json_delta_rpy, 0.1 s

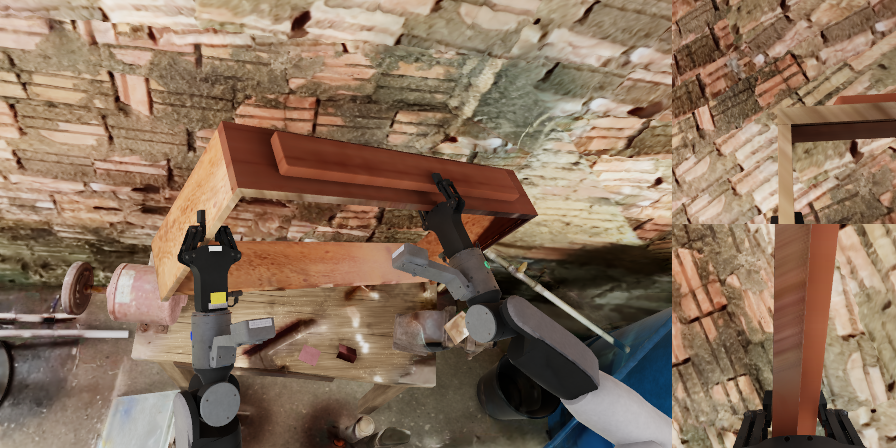R 615 -110 479, 97 24 -1, 11 -39 91, 39. L 516 267 539, 92 5 40, 23 -87 -43, 14. Camera 158 180 1179, 47 -14 -87, -6 -99 13

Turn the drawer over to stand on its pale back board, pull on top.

{"right": {"position": {"x": -1.0, "y": 1.3, "z": -3.7}, "rotation": {"roll": -1.0, "pitch": -0.1, "yaw": 0.2}, "grip": 0.00}, "left": {"position": {"x": -1.5, "y": 2.1, "z": -10.9}, "rotation": {"roll": -0.7, "pitch": -0.3, "yaw": 0.1}, "grip": 0.00}}
